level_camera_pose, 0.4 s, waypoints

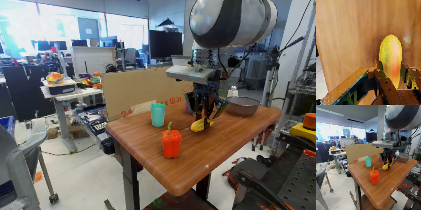R 137 218 438, 1 100 -1, -58 1 81, 29. Camera 238, 0 34 94, 100 0 0
R534555360501600499442501581029

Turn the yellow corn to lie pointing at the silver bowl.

R535555360501600499442501582000
